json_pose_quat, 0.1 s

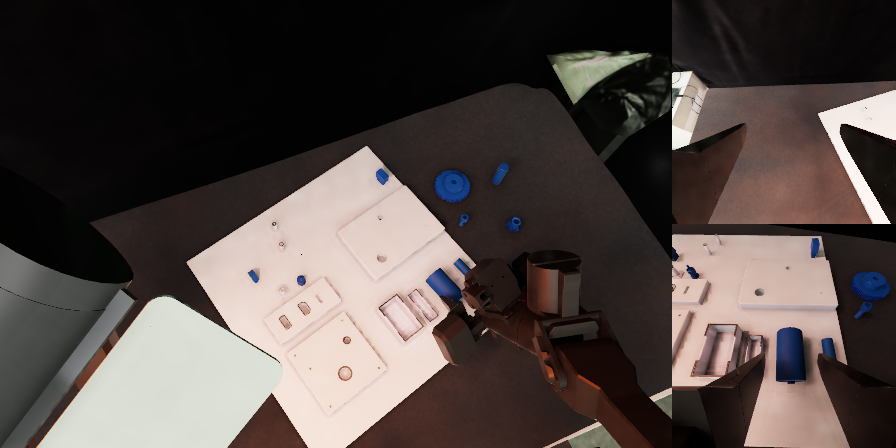R 288 -253 60, 67 21 -71, 29 -96 -1, 48. L 354 242 279, 74 -2 -67, -4 -100 -1, 86. Camera 151 -6 778, 39 -14 -91, -36 -93 -1
{"right": {"position": [0.288, -0.253, 0.060], "rotation": [0.060, -0.914, -0.136, -0.377], "gripper": 0.048}, "left": {"position": [0.354, 0.242, 0.279], "rotation": [0.004, 0.914, -0.020, 0.405], "gripper": 0.086}}

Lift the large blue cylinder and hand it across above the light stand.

{"right": {"position": [0.288, -0.253, 0.051], "rotation": [0.060, -0.914, -0.138, -0.376], "gripper": 0.049}}
